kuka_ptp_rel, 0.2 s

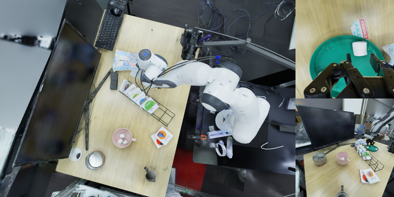R joints -25 37 0 -105 1 142 85, 580 -275 48, -1 0 -100, 93 -36 -1, 44. Camera 526 93 1406, 1 -13 -99, -99 -12 0

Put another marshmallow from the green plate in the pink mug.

PTP_REL {A1 0.05, A2 0.40, A3 0.00, A4 -0.04, A5 0.00, A6 0.43, A7 0.04}
GRIP(43.3)
